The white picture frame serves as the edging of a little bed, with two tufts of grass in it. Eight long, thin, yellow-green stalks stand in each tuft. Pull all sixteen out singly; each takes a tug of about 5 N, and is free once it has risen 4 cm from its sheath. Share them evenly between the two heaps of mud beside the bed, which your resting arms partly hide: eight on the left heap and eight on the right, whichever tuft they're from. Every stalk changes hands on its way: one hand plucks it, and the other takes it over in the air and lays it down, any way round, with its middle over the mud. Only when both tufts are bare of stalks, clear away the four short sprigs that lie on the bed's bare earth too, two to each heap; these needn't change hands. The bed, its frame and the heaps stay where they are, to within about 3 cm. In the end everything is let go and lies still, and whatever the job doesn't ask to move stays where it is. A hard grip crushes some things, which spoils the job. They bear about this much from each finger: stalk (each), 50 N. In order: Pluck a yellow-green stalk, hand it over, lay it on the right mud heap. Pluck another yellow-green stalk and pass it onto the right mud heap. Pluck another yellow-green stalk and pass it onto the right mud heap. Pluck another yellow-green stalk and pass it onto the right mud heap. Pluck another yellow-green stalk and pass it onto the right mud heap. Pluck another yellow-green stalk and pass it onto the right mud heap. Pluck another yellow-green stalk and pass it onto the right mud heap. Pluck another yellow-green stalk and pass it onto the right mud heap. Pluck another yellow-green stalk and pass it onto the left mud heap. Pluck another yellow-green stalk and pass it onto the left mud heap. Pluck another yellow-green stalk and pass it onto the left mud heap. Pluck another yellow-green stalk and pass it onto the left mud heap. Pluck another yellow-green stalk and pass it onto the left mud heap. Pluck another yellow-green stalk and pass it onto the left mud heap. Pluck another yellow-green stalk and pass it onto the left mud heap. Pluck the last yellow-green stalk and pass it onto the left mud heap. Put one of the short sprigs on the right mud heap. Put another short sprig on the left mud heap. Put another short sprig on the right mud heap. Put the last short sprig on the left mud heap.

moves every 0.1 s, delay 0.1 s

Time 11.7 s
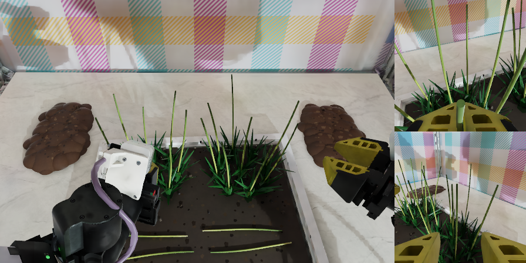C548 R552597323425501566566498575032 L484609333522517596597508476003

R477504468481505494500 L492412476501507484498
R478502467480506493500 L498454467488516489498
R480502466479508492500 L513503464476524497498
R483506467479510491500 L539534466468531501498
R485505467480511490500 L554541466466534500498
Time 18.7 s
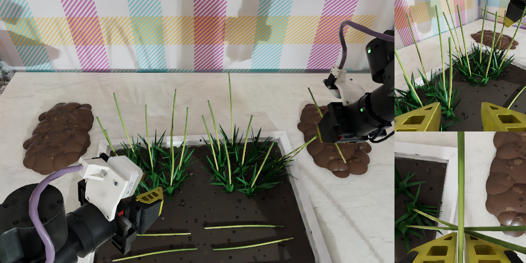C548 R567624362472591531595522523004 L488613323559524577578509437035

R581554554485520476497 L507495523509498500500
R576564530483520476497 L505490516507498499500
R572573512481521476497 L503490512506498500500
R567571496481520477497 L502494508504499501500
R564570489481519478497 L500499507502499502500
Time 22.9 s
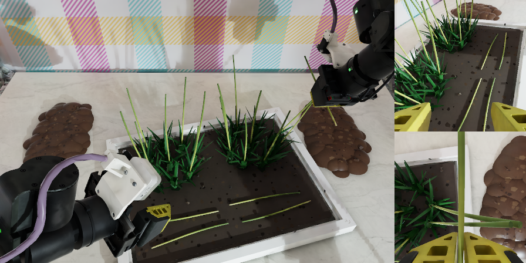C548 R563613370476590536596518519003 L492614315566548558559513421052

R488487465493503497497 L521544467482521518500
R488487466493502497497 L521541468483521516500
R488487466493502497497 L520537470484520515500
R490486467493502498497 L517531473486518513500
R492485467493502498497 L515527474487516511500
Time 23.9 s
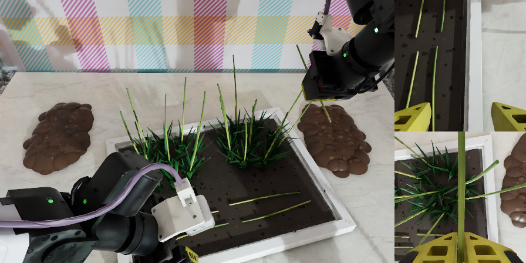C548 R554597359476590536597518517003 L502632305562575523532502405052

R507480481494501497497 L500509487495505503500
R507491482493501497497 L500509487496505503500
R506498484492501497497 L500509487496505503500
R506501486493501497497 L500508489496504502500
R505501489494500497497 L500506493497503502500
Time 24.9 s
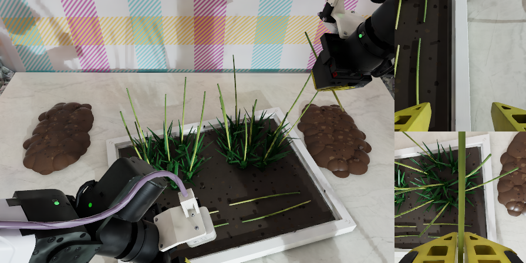C548 R555590355478591534597518517003 L502634301561578516527499404052

R501506498497500499497
R500504500
R499503501
R499502501
hold
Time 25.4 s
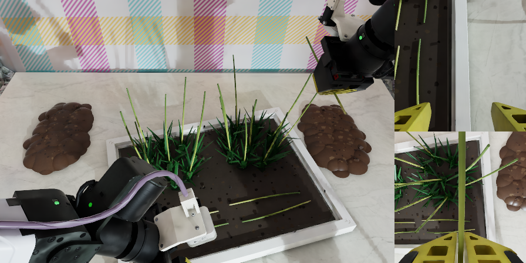C548 R555591353479593531597517516003 L503634301561577516527499404052

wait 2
R510500502 L504505502500499500494
R520499502499501499497 L509511502500499500494
R538497503498501498497 L514517504501499499495
R551495502498502497497 L518519507502499498500
R557502505497501496497 L519517510503497497500
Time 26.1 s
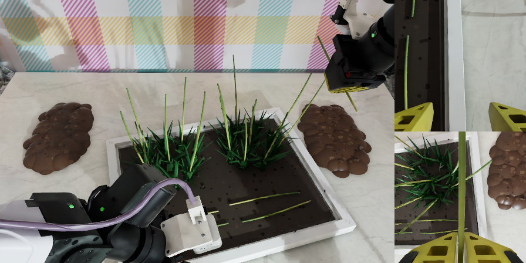C548 R563591355482593531598515512003 L505639300559579513525497403048

R556511507495500496497 L518516511503496497500
R543531517494499495497 L516511511503496496500
R533548526493499495497 L513507511503496496500
R521560534495499495497 L511503511503496496500
R518567541497500495497 L510502510503496497500
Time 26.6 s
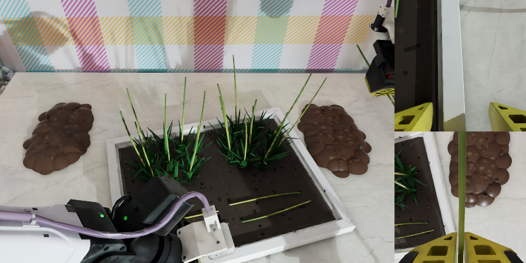C548 R583603363489597523599510507003 L510646301560579513524498403048

R516573540498502494497 L509503509502496497500
R516575539500503493497 L508505508502496498500
R513572531501504493497 L507507508501496498500
R510568526501504494497 L507509507501496499500
R507554519502504495497 L505509506501496500500
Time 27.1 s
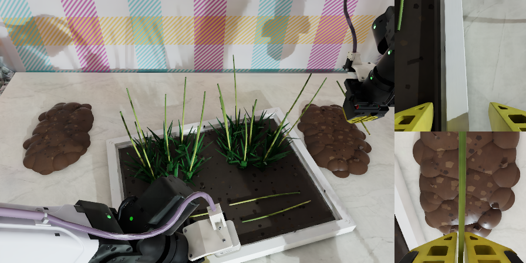C548 R587633373495599516600504504003 L513646302562577514524499403047

R505542515503504496497 L502509505500496500500
R503525510503503497497 L499509504500496501500
R501513508503502498497 L498509503499496501500
R499508505 L498509503499496501500
R498507502 L498509503499496501500
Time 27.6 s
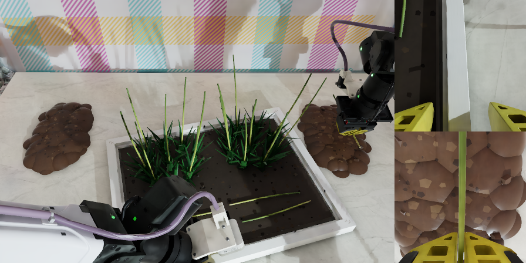C548 R589641377499598518600501502003 L514646303563576515525499403047

R498508500 L497509502500497501500
R498507499 L497509502500497502500
R499505499 L496509501499498502500
R500502500 L495509500499498502500
L495509499499499502500
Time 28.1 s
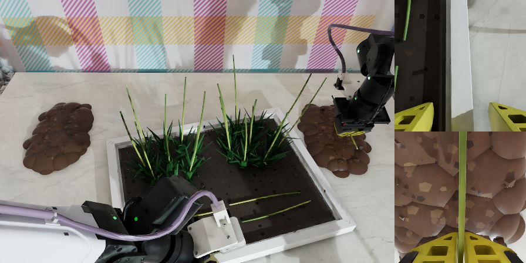C548 R589643377500598518600500501003 L515646304563576517526499403047

L495509499499499503500
L494508498499499503500
L494508498499499503500
L494508498498499503500
L494508498498499503500
R500503499 L497506498498499503495
R500506499 L500504499498499503495
R500509499 L500504498498499503491
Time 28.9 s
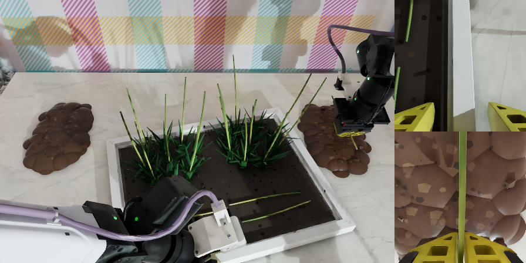C548 R589644377500598518600500501003 L515646304563575518527500404044

R500510500 L499504497498500503493
R500509501 L498504496498500503489
R500507502 L498504495498501502492
R500504502501500500517 L498504493497501502482
R500502502501500500517 L498504492497502502482
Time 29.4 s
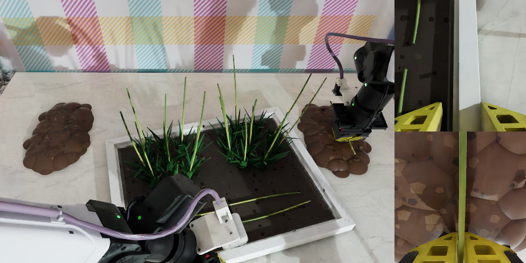C548 R589647376500598517600500501005 L515646306562576520529501404030

R500502501501500500512 L497504494497501502483
L496501498498500501487
L496501498498501502492
L496501498499501502492
R500491497 L491507490496503504492
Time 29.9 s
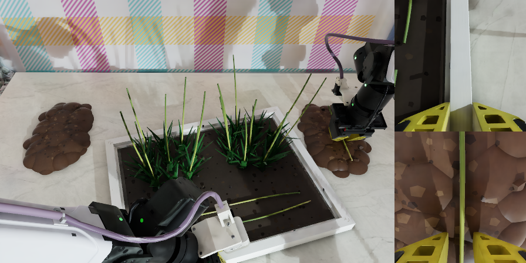C548 R589647377500598518600500501019 L516647304562576518528500404018

R501482495 L486513483493504506490
R502464492 L479516475491506508490
R503448489 L471521467489508510490
R503433487 L463522461488510511490
R504420488 L456523455487512511490
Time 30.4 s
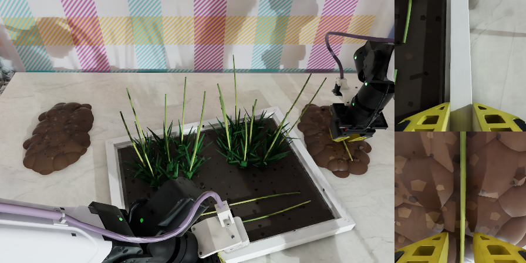C548 R589644375499599515600501501019 L516647304562576518528500404018

R503422489504499500500 L450523451486514511490
R503431488503499500500 L448521449486515511490
R503451486 L446522448486515511490
R503464487 L447522447486515511490
R503470488 L447522447486514511490
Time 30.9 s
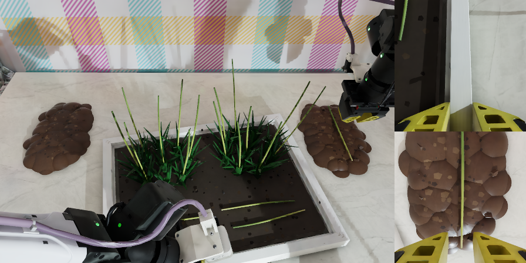C548 R589630374499599517600501501019 L508647300564576513520500402018

R504469492 L449521448486514511490
R504469494503499500500 L451521449486513511490
R504469495504499500500 L453521450485512511490
R504471496504499500500 L456521452486511511490
R503478497503500500500 L459521453485511511490
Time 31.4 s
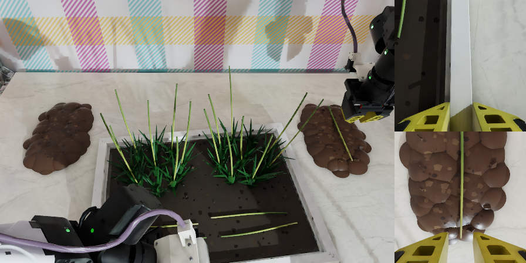C548 R589627373499599516600500501019 L501646296565575509514500401018

R501489499 L463521455486510511490
L465520457486509511490
R499507499 L466521457486509511490
R499507500 L467521458486508511490
R499506501 L473516466489507509490
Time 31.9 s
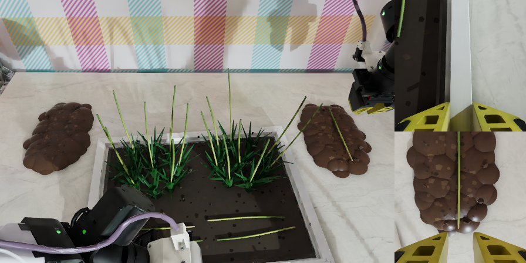C548 R590621372500598519600500501019 L499646295565576507511500401018

R499506501 L479511473493506506490
R500506501 L484506480496506504490
R500506501 L489501488499505501490
R499506501 L489501487499505501490
R500506501 L489501486499505502490
R500506501 L489501486499505502490
R499506501 L489501486499505502490
R499506500 L489501486499505502490
R500506500 L489501486499505502490
R499505499 L489501486499505502490
R499504499 L489502486499505502490
R499502499 L489502486499505502490
L489501486499505502490
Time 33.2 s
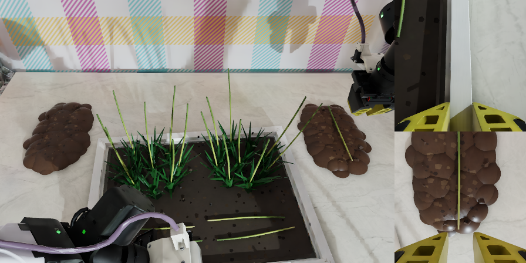C548 R590622372500598518600500501019 L499646295565576507511500401018

L489501486499505502490
L489501486499505502490
L489501486499505502490
L489501486499505502490
L489501486499505502490
L485511478493506506490
L481520470486507510490
L474523460482509512490
L466526450479511514490
L463526447479512514490
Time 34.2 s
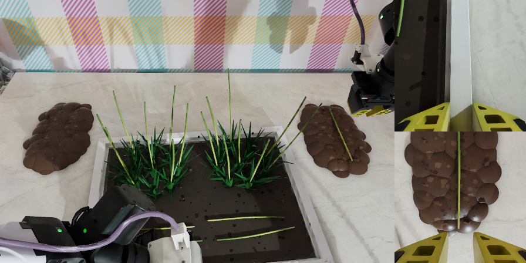C548 R590622372500598518600500501019 L499646295565576507511499401018

L460526443478512514490
L458526442478513514490
L457526441478513514490
L458526441478513514490
L459526441478512514490
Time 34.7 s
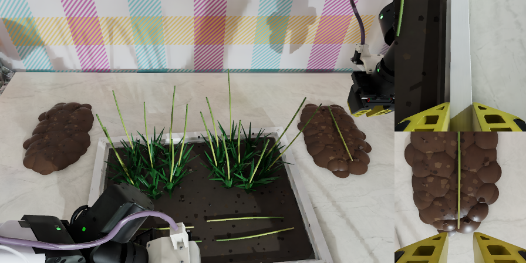C548 R590622372500598518600500501019 L498646295565576506510499400018

L460526441478512514490
L460526441478512514490
L468520454484509510490
L476514467490507507490
L482507479495505504490
L489500491500502501490
L489500490
L490501488500503501490
L490501488500503501490
L489501489500503501490
L489501489
L489501489500503501490
L490501488500503501490
L490501488500503501490
L489501488500503501490
L489501489
L489501489500503501490
L489501489500503501490
L489501488500503501490
L486510475492506505490
L481518463484508509490
L474522452479510512490
L467526441475512514490
L463527435473514515490
L459528429472515515490
L458527427472515515490
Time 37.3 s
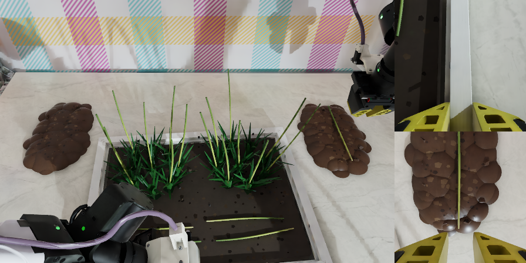C548 R590622372500598518600500501019 L498646295564576506510499400018

L457527426472515515490
L457527426472515515490
L457527426472515515490
L457527426472515515490
L457527427472515515490
L467521444480512511490
L477514462488508507490
L484507476494505503490
L491499491501502500490
L491500490
L491500489
L491500489
L491500489
L491500489
L491500489
L491500489
L491500489
L491500489
L491500489
L491500489
L491500489
L491500489
R497496493505496502513 L495500495500501500490
R494493485510493504513 L500500500
R487481473520488508507 L500499500500500500525
R483460473532483511500 L500499499500500500525
R481447475540480513500 L497489500503495497518
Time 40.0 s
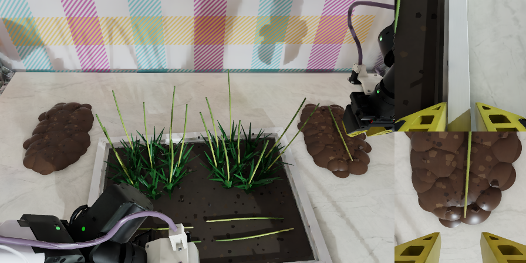C548 R587627359493598520600506507031 L498646292564576501507495400039

R479446480543478514500 L494480507509488494500
R476453480542476515500 L489464511515478489500
R474458477541475515500 L487450514519471484500
R472457475541474515500 L491444526521467480496
R471453473543473514500 L492446539521464479500
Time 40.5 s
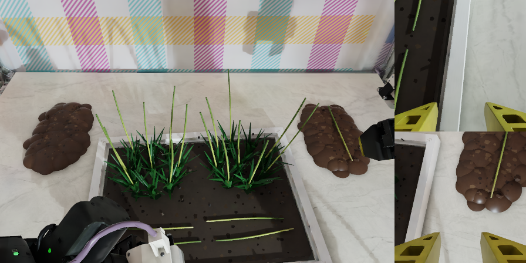C548 R582616344471581551595516528031 L494639292567571521524506403040

R470451470544472514500 L492452551520462478500
R469451466543472513500 L493452557521461476500
R469453465541472512500 L494446561524461474500
R470455465540473512500 L495439563526462472500
R473460470534476510500 L496439565526463472500
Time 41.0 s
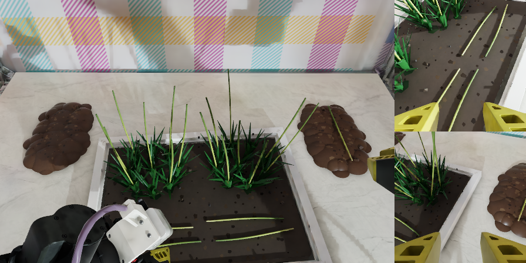C548 R574605328443544570581513558031 L490627310558551564565519426038

R477466474529480508500 L497439566526465472500
R482471482522484505500 L500444561523472474500
R487479488515489503500 L504442556521479475500
R490484491510492502500 L505439541519486477500
R492487493507494502500 L505443526517491479500
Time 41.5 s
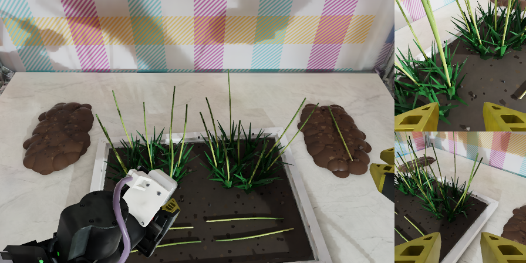C548 R571599323432526568571505570031 L491624328542535584584521449038

R493488493506495502500 L502451514514494483500
R494489494505496503500 L500459511511494485500
R495490495504497502500 L500464510510495487500
R496493496503498502500 L500465509509495487500
R498496497 L501467508509496488500
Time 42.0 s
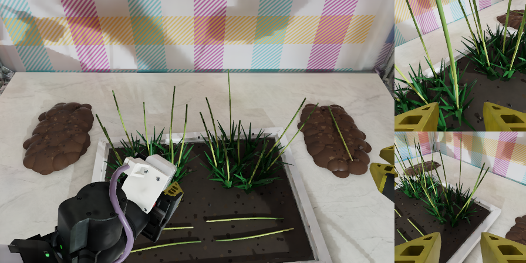C548 R569597321429522567569502572031 L491620330542529586586518453038

L501472507507497490500
L501478504506498493500
L500485502504499495500
L500491501502500497500
L500494500
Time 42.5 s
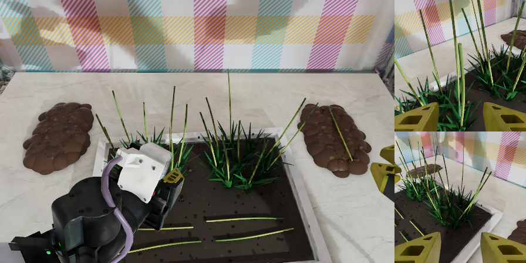C548 R569596321428521566568502573031 L492613332540519589589514457038

L500497499
hold
L501502499
L501503499
L501503499
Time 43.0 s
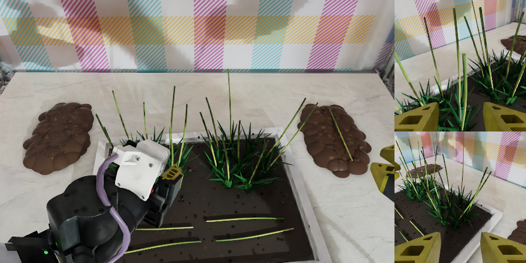C548 R569596321428521566568502573031 L491611332540518590589513457038

L501503499
L501503499
L500503500
L500503500
L500503500
L503504504
L505504509
L508506515
L510510517
L511512517
L511508516
L510505513501502500495
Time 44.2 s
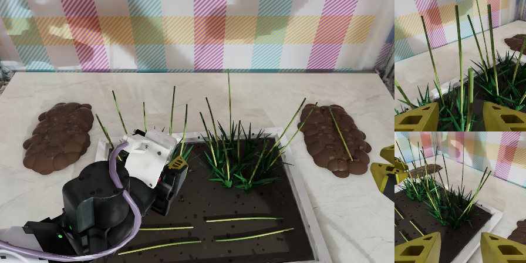C548 R569596321428521566568502573031 L493613338539520590590513458038

L509503511502502500495
L507503507502502500482
L506503504502501500483
L504502502501501500483
L503503502501501501486
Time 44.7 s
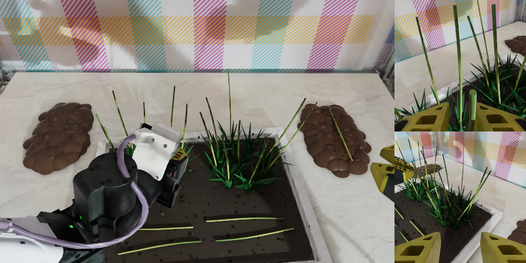C548 R569596321428521566568502573031 L495613341540519590590512458016

L503503501501501501490
L503504501
L501503502
L500503502
L499503501
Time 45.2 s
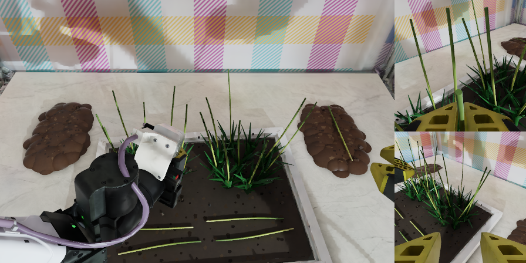C548 R569596321428521567568502573031 L497613341542518589589511456005

L498503501500499502490
L498503500
L498503500
L497503501
L497503501
R494499497499500499500 L500484502505499497498
R489498493 L503465502510500491498
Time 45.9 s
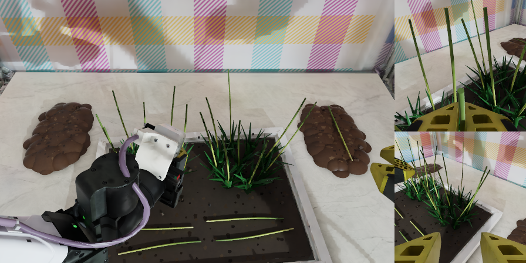C548 R569597321429521567569502573031 L497613341542518589589511455003

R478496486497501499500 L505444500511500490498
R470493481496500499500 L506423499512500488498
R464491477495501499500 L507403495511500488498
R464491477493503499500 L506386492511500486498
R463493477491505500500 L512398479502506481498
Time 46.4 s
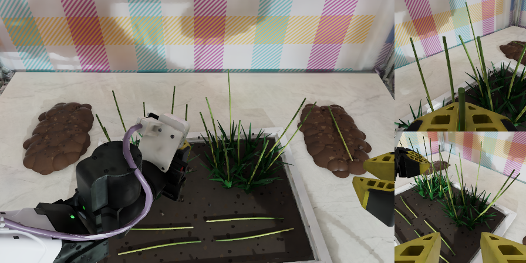C548 R558595312427525564566501575031 L498602342542514590589512456003

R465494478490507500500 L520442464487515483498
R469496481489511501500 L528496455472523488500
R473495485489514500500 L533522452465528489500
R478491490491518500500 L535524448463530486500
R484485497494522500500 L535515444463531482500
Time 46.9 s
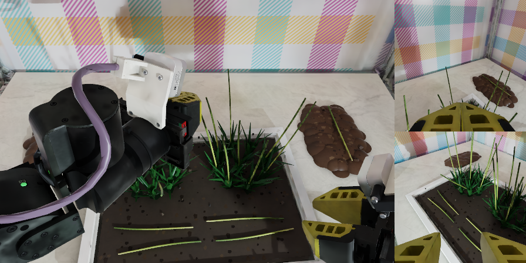C548 R535596294422538549556508583031 L506581332558515580581487443000

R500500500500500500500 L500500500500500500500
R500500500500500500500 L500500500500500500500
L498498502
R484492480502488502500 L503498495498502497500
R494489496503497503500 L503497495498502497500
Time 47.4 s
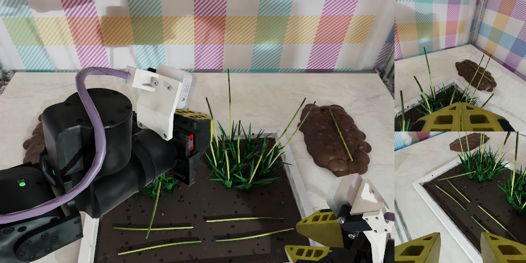C548 R533600290424544547556509583031 L509583329562520576578482440000

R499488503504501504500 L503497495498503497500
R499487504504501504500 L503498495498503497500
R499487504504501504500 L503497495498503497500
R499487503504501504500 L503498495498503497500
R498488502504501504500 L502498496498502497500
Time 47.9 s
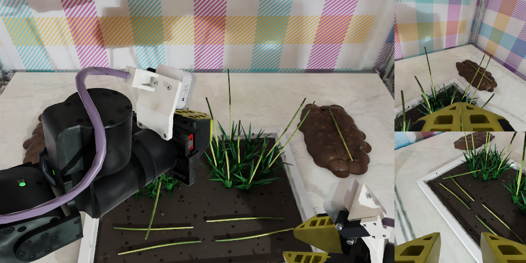C548 R532600290423545546555509583031 L509583329562520576578482441000

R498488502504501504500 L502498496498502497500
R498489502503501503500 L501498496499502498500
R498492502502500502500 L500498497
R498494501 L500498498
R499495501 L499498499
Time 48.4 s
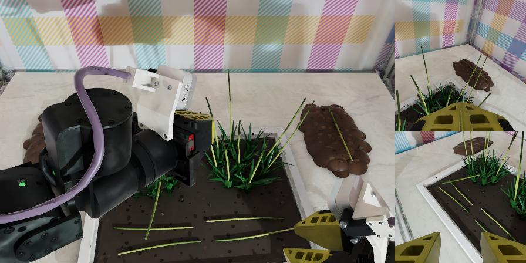C548 R532598290422542547555508583031 L509583329564520574577480439000

R499496500 L499498499
R500497500 L498498499
R500497500 L498498499
L498499500
hold
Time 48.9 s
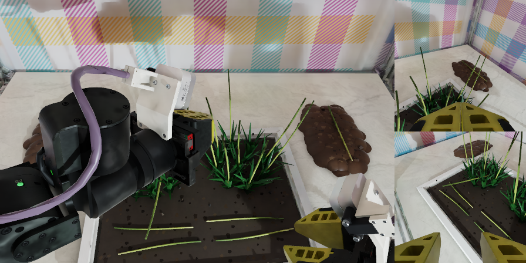C548 R532597290422540548555508583031 L509582328564519574577479439000

L500502500
R500503500 L500502500
R500503500 L500502500
R500502500 L494509496495497503528
R500502500 L489516491489496506528
L478527484480492512519
L470535478474489516500
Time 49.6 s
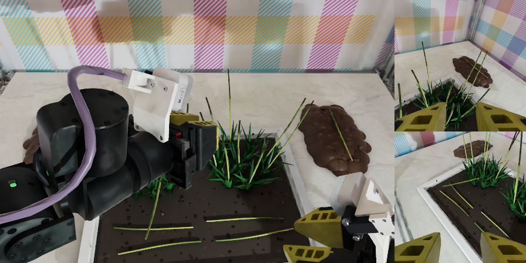C548 R532597290422541548555508583031 L507585327563525574578478441026

L465540475469486519500
L460546473467484521500
L458553474465483524500
L457557474464483525500
L462560479464483526500
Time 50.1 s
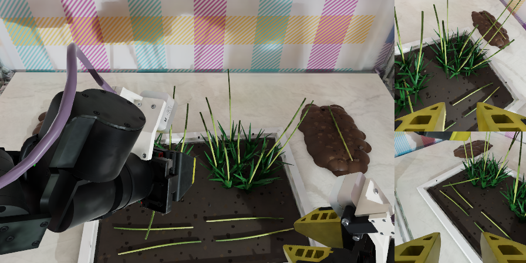C548 R532597290422541548555508583031 L496597317544564563589475463027

L465564482463484527500
L472564486464486526500
L474559490466486524500
L481547493472489519500
L485537493477491515500
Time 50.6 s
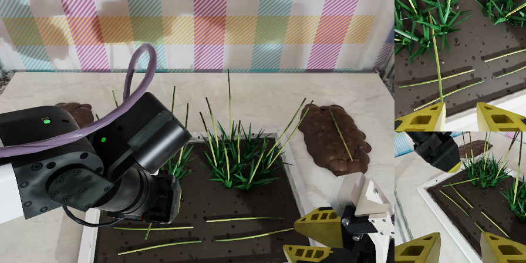C548 R532597290422541548555508583031 L490618315515592536598490486027

L488522493485494511500
L490513493490496508500
L490508494493498507500
L490507495494498507500
L491508496495499507500
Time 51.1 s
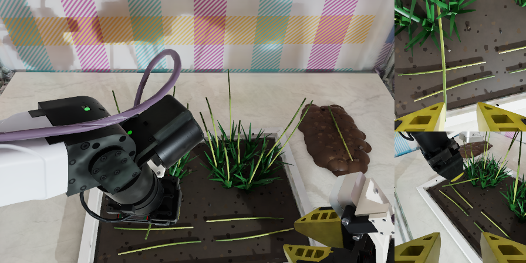C548 R532597290422541548555508583031 L489621314510595529599492490027

L491508496495498506500
L491508497496499506500
L493505497497499504500
L496502499
hold
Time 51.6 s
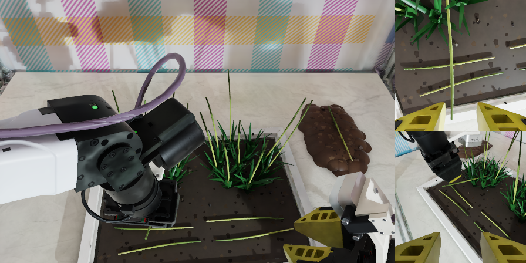C548 R532597290422541548555508583031 L487623313505597524600497491027

hold
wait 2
L498507503501500501500
L496512506501500502500
L495520508501500503500
L494527509501501504500
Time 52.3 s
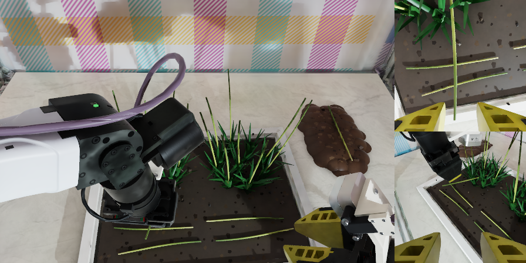C548 R532597290422541548555508583031 L486625314503597523600498493027

L496527508501502503500
L498524508502502502500
L500517508503503500500
L501515506504503500500
L500514505503503500500
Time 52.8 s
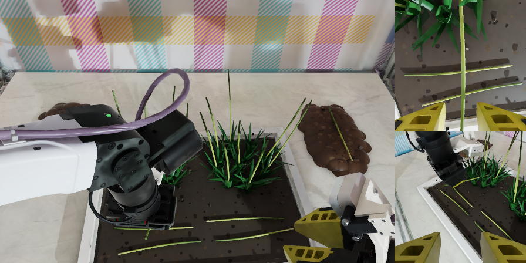C548 R532597290422541547555508583031 L485631316501598522600500494027

L500515505503503501500
L500516505503503501500
L499517505502503501500
L499514504502503501500
L499511504502502501500
